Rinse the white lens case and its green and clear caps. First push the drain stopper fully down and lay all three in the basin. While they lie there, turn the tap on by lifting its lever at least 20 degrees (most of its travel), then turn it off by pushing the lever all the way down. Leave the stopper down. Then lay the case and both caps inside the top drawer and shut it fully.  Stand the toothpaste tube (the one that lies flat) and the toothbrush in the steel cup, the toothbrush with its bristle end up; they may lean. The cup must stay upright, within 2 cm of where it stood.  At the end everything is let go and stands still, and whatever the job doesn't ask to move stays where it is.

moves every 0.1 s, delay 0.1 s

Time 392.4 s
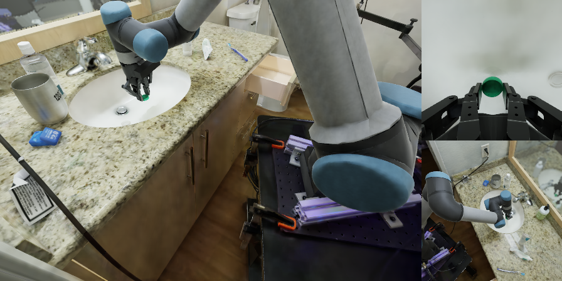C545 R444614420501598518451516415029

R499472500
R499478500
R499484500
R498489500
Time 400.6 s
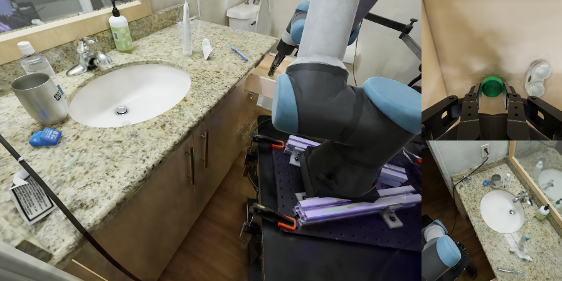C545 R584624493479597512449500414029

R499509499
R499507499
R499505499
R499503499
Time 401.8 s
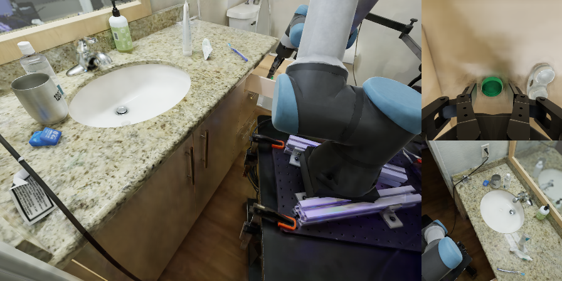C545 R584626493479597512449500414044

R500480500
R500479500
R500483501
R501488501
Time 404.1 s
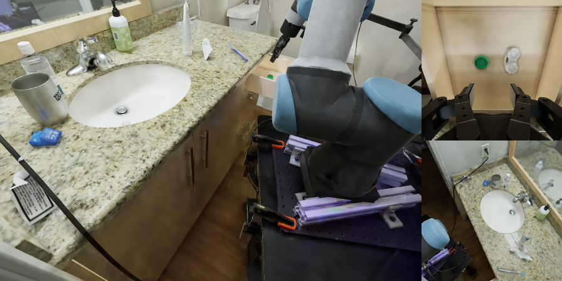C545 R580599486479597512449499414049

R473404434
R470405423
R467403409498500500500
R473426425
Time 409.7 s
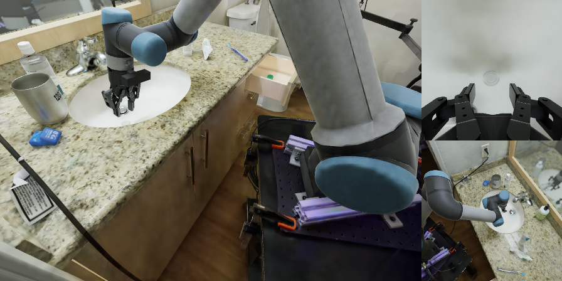C545 R432616398484598490449483416049

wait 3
R501501500
R501503499
R501509498
R501515497
R501516497
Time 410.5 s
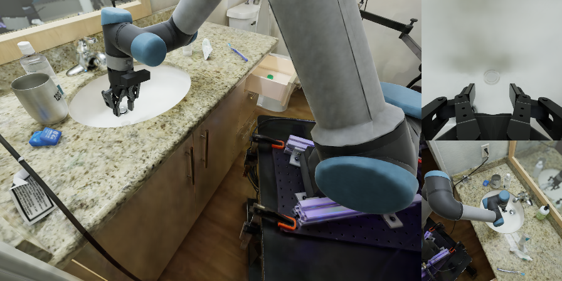C545 R431617398483598491449483415049

R501519496
R500521496
R500519496
R500519496
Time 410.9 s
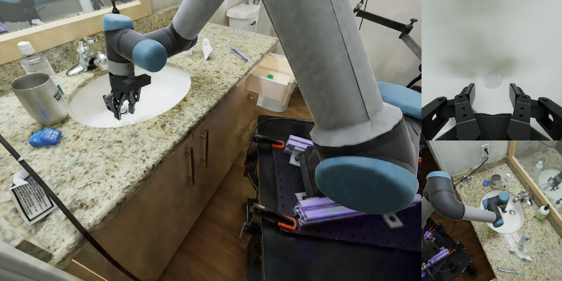C545 R431621398483598491449483415049

R499519496
R499516496
R499514496
R499510497
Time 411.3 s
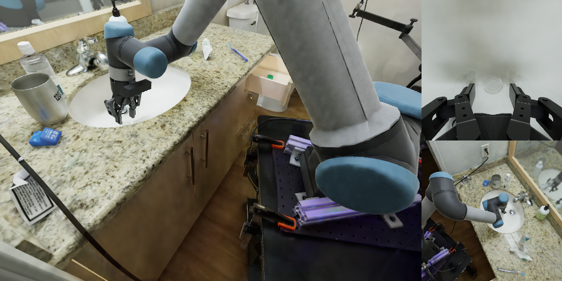C545 R431625397483598490449483415049

R499507498
R500505498
R500503499
R500502499
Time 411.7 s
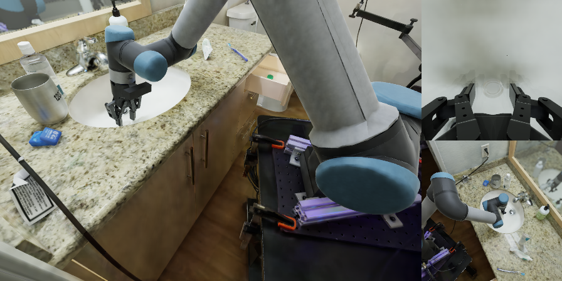C545 R431627397483598490449483415049

hold
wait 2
R500500499500500499466
R500500499500500499466
R500500499500500499466
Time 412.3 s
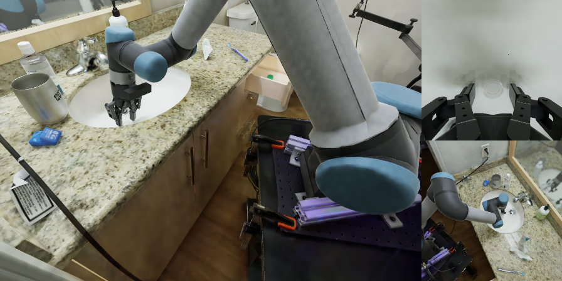C545 R431627397484598490449483415049

hold
R500500500500500500480
R501498499500500500486
R501498500500500500486
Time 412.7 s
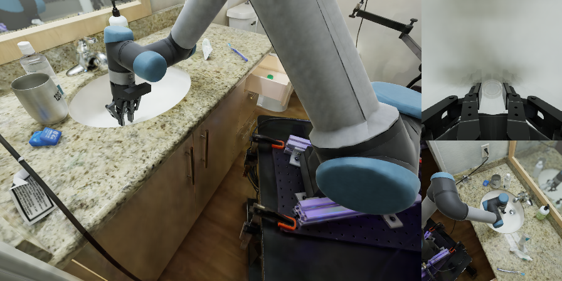C545 R431627396484598491449484415029

R501498500500500500486
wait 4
R501493500
R502487501
R502483502
R502480502
R502478502
R502478502
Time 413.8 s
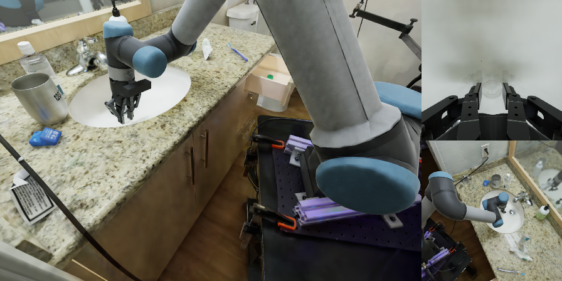C545 R431623396484598491449484416029

R502481502
R501484502
R501489502
R500494502
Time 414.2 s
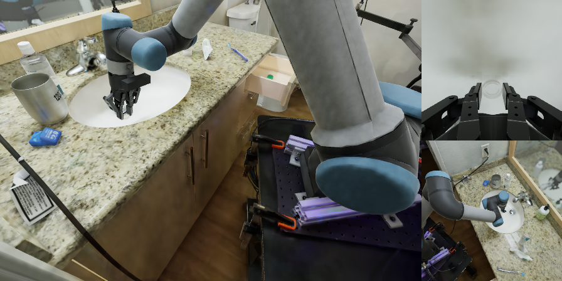C545 R432619397484598491449484416029

R500496501
R500498501
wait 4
R505495507
R520483523
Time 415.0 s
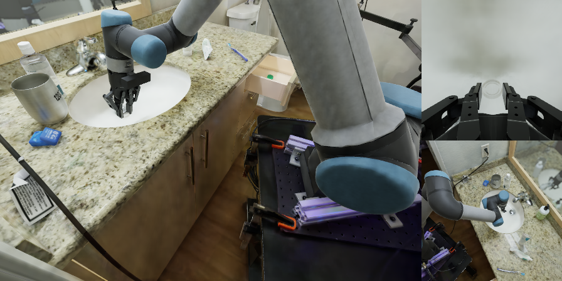C545 R432617397484598491449484415029

R545464546501500501490
R576444570502500501490
R568450561
R595437572503500501490
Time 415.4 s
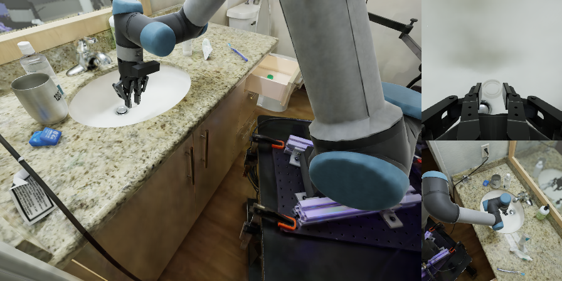C545 R441610407484598491449484415029

R574453552
R603440560503500501490
R582454543
R613442547503500501490
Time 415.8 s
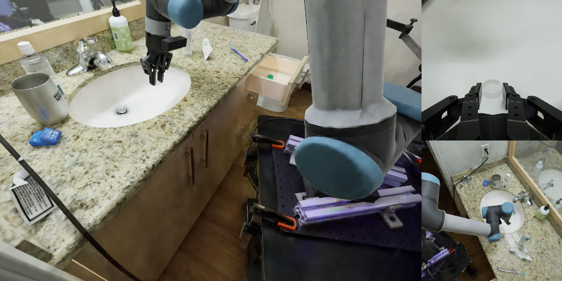C545 R461596422483598494449486415029

R589456534
R619446532503500500490
R592460522
R618453516503500500490
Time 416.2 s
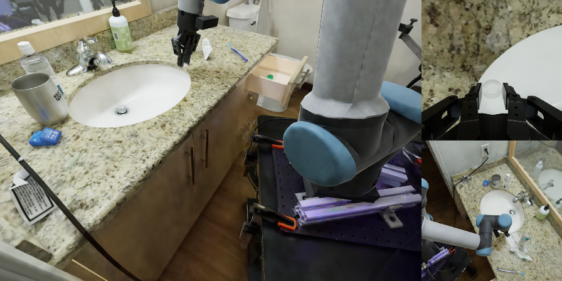C545 R486584432482598496449488415029

R635451505503500500490
R611461501
R618462490503500500490
R613467480503500500490
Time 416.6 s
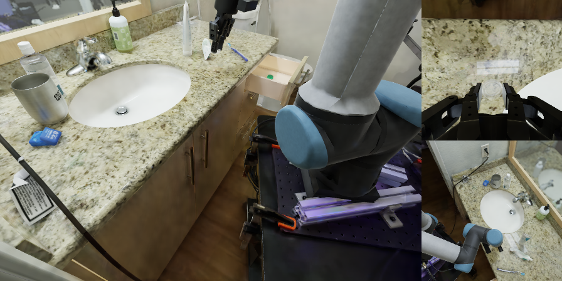C545 R515572435482598499449490414029

R608472472504500500490
R594478469503500500490
R570486473
R544492480
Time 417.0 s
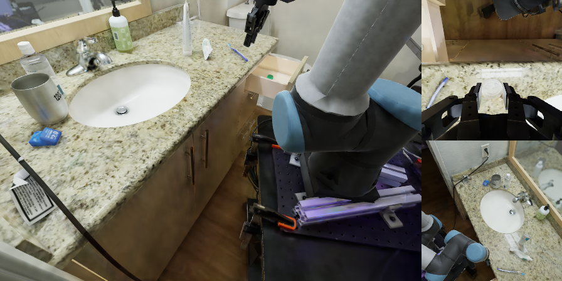C545 R541565430482598502449493414029

R525496488
R512499493
R505500497
R502501498
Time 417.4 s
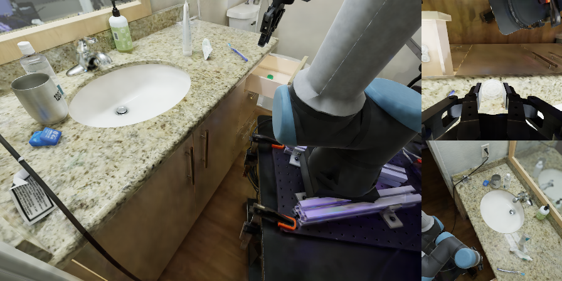C545 R549563426482598503449493414029

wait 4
R501502506
R507507521501500500490
R516517543
R528529568502500499490
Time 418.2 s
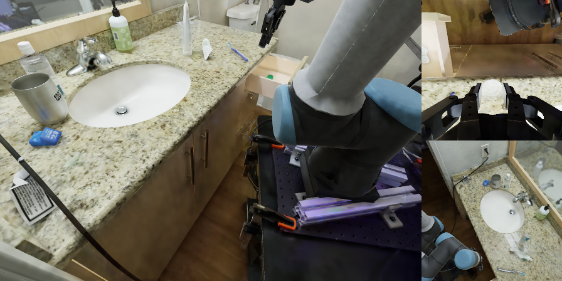C545 R550564427482598502449493414029

R541545591503500499490
R555562607504500499490
R547553587503500499490
R556567591503500499490
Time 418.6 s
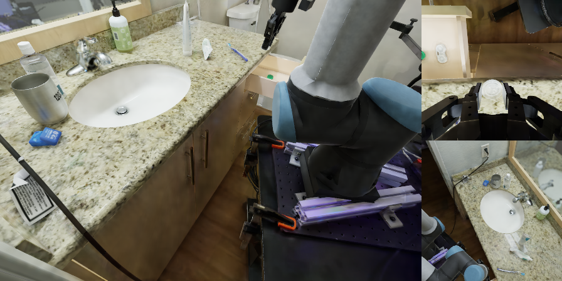C545 R558574446483598504449494414029

R563580591503500498490
R552566572
R559579572503500498490
R562587566503500498490
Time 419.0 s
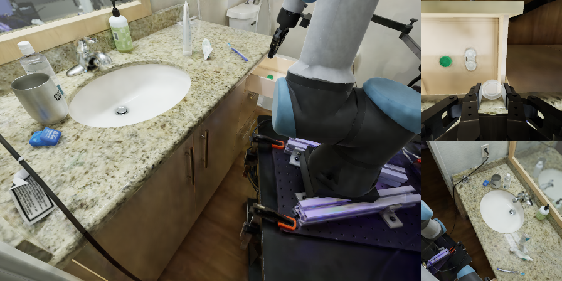C545 R572590466483598506449497414029

R564593561503500499490
R550574546
R544567537
R533551526
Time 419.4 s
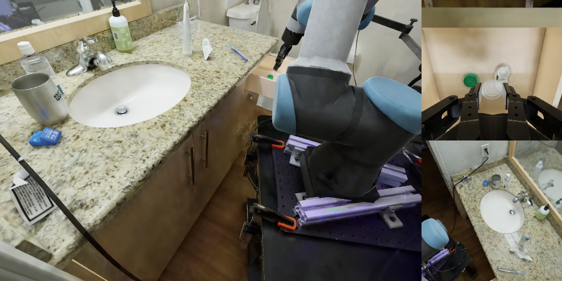C545 R585610480484598508449499414029

R522535518
R514522512
R508512507
R504506505
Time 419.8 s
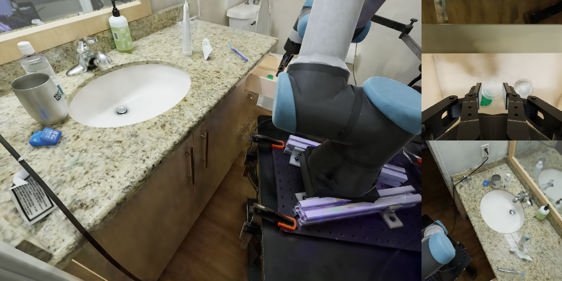C545 R591620485484598508449499414029

R503502504
R502501503
R501500502
hold
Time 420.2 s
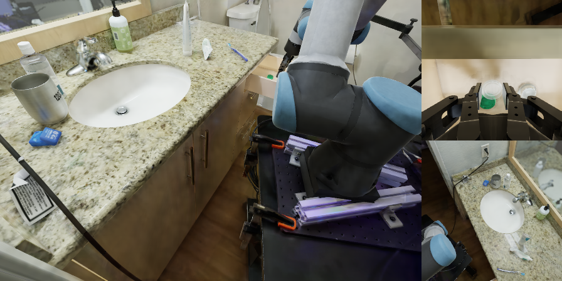C545 R592621486484598508449499414029

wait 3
R499504499
R499507499
R499511499
R499513499
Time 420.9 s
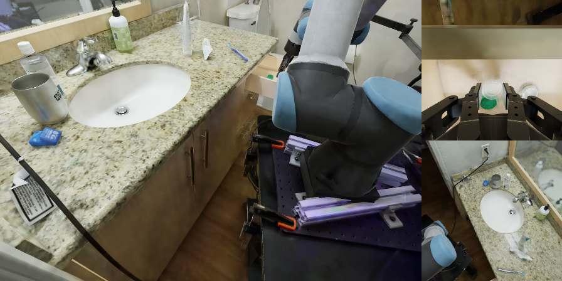C545 R592622486484598509449500414029

R499513499
R499512498
R499511498
R499509498
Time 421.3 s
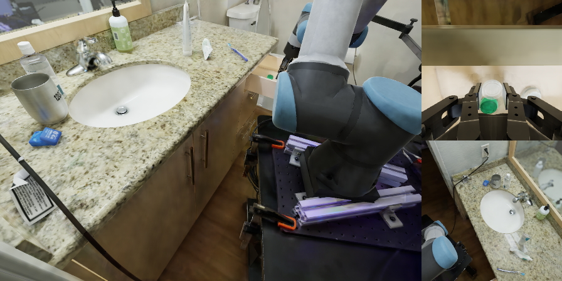C545 R592624486484598509449500414029

R499508498
R499506498
R499504498
R499503498
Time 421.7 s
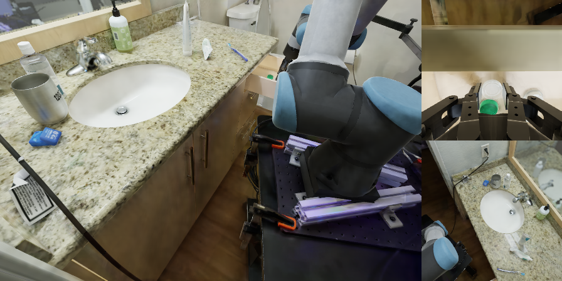C545 R592626486484598509449500414029

R499502498
R499502498500500499516
R499501498500500499516
R499500498500500499516
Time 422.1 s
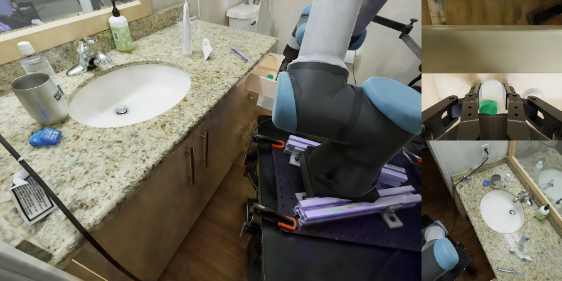C545 R592626486485598509449500414029

R499499499500500500516
R500493499500500500509
R500486500
R500480501
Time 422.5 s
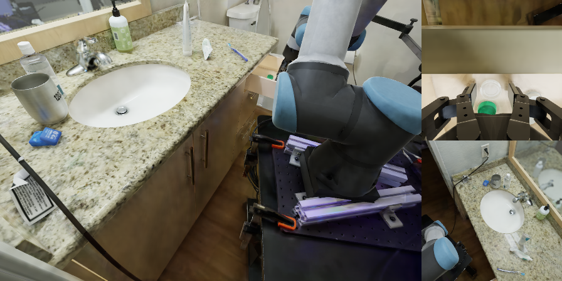C545 R592627485485598509449500414045

R500479501
R500483501
R500487501
R500491502
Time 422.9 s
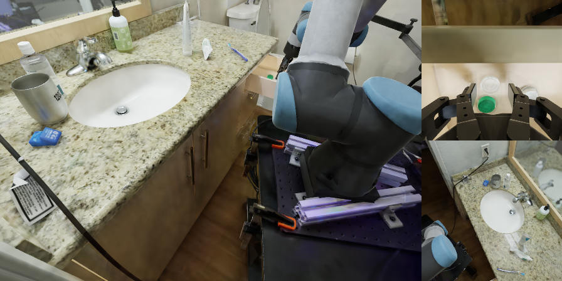C545 R592623485485599508449500414045

R500493502
R501495502
R501495502
R501495502
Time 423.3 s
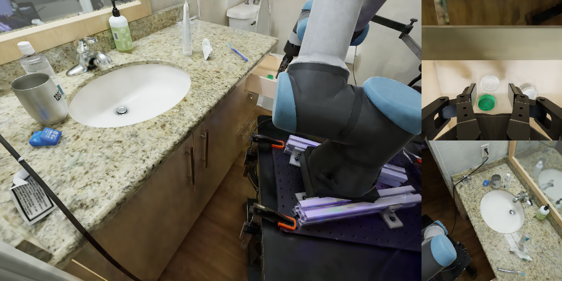C545 R592622485485599508449500414045

R501496502
R501497502
R501499501
R500500501
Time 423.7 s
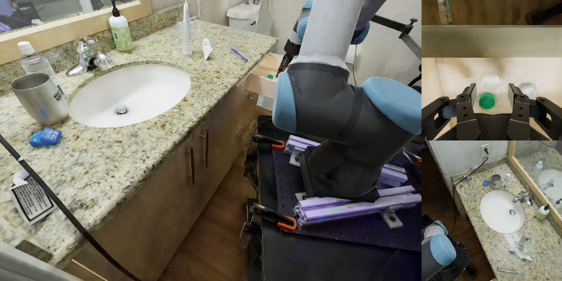C545 R592621486485598509449500414045

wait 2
R502495499499501501500
R505478496498503502500
R509453490497506505500
R513426482495509508500
R515401472494512511500
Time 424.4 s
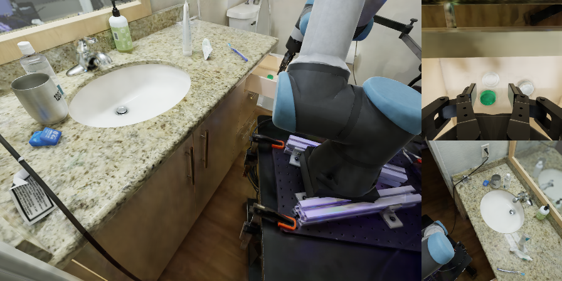C545 R593616485483598508448498415045

R514385461493514513500
R510378453493515513500
R506405461495512510500
R502412459495512510500
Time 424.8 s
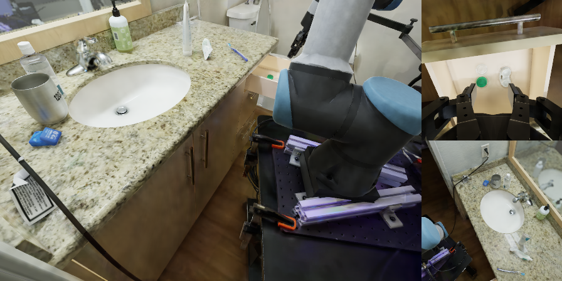C545 R597591477475597505440488421045

R499424461496510509500
R498439466497508507500
R498457475498506505500
R499474484499504503500
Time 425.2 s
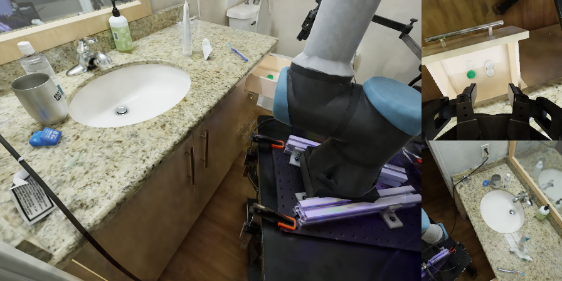C545 R597571468468595504434481427045

R499487491499502502500
R499495495
R499499497
hold
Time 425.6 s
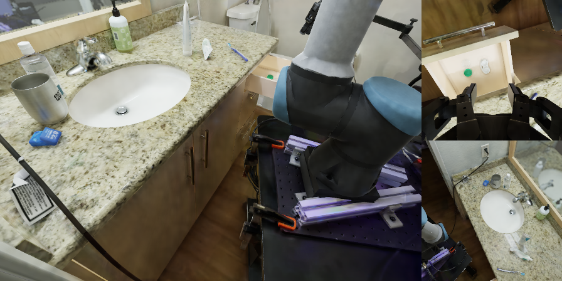C545 R597566466466594505433479429045

hold
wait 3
R503507500499503502500
R509526501495512510500
R518551501490525521500
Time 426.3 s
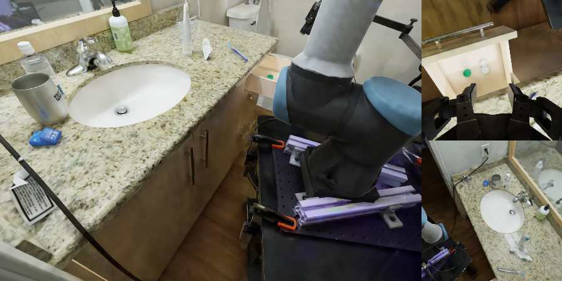C545 R597567465465594504432478430045

R529577500485540534500
R539595498480554545500
R547603495477564554500
R553601492476568558500
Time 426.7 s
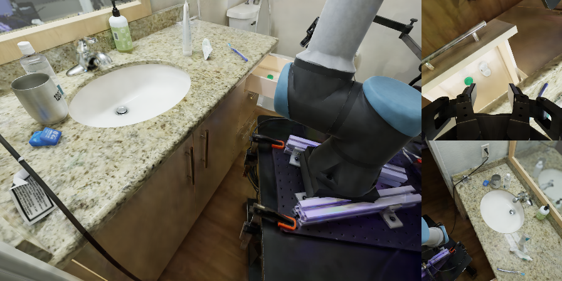C545 R603582465445583508424454454045

R554590490477567558500
R551575489480560553500
R541555490485547541500
R528536493490531528500
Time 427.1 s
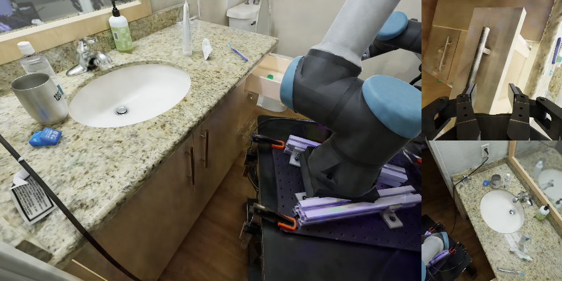C545 R616604464423555532444418506045

R517521495494519517500
R508512497497510509500
R503507498499505504500
R501504499
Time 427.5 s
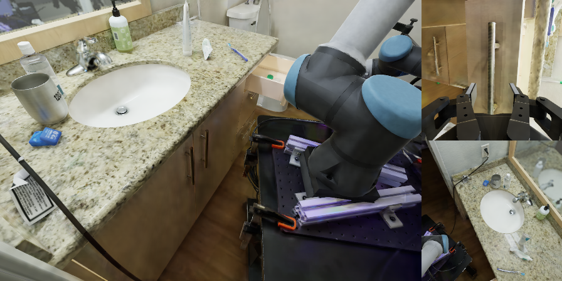C545 R621610462422543545462410521045

R500503499
R499502499
R499502499
hold
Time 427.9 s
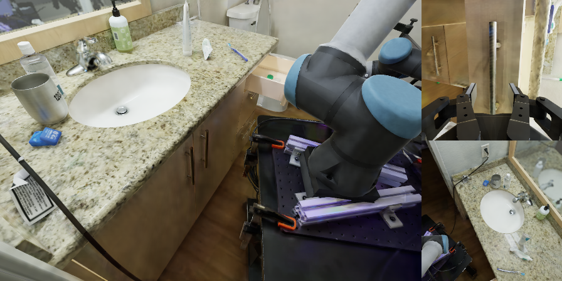C545 R621611462422542547464409522045

hold
hold
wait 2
R496502502500499500472
R493504505500499500472
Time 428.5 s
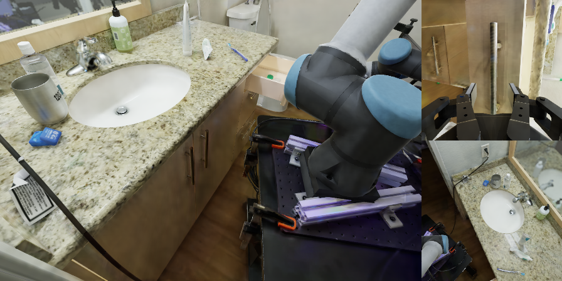C545 R621612462422542546464409522045

R488505507500499500460
R485506510500500500460
R483504512500500500469
R481503512500500500483
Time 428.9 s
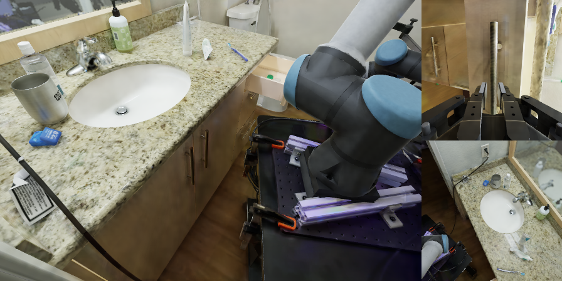C545 R619613463422542546463409521011

R479502513500500500494
R478501513500500500495
R478500513
R477500513
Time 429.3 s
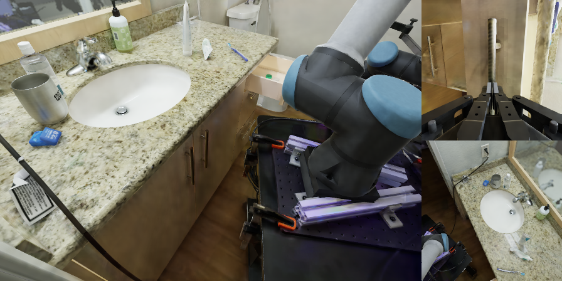C545 R614613466422543546463410521001

R477500513
R477500513
R483500510
R483500510
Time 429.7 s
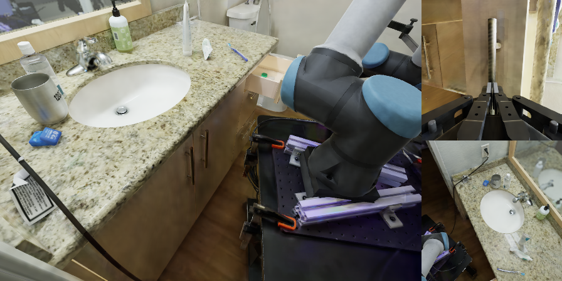C545 R609613469422543546463410521001

R482500510
R481500511
R479500512
R478500512
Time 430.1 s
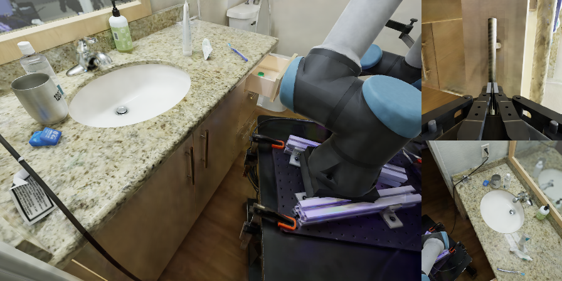C545 R605613472422543546463410521001

R478500513
R477500513
R477500513
R482500510
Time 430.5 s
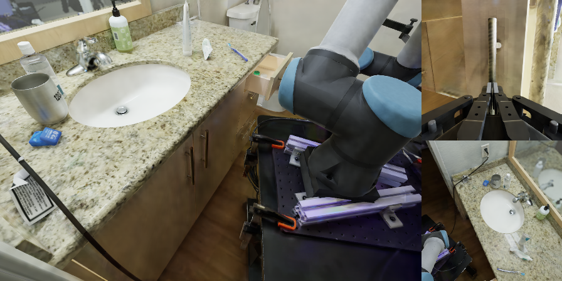C545 R600613475422543546463410521001

R482500509
R482500510
R480500511
R479500512
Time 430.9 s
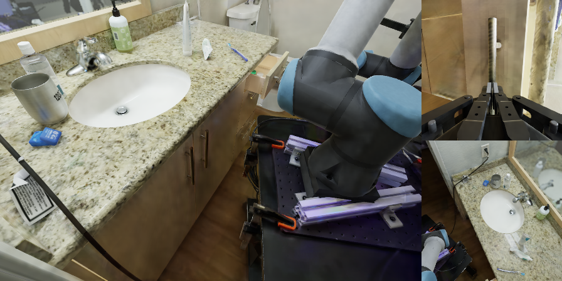C545 R596613477422543546463410521001

R478500512
R478500512
R478500513
R478500513
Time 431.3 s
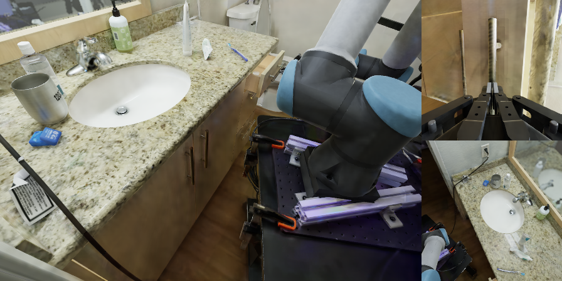C545 R591613480422543546463410521001

R482500510
R483500510
R485500509
R485500509
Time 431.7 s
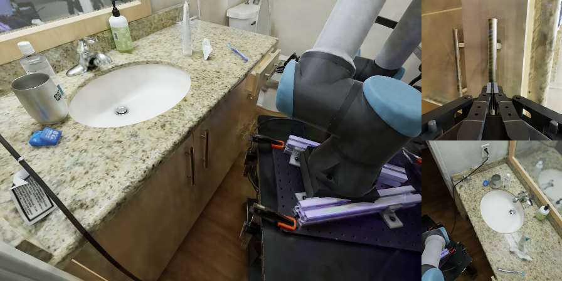C545 R586613482422543546463410521001

R485500509
R486500509
R487500508
R488500507
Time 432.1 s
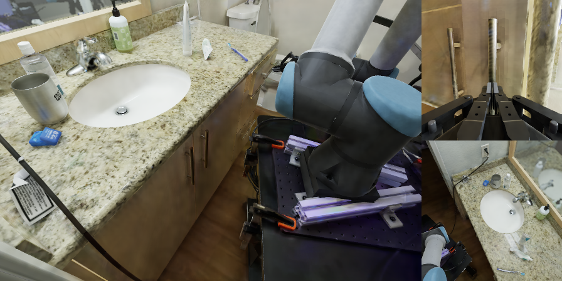C545 R583613484422543546463410521001

R489500507
R490500506
R491500506
R492500505
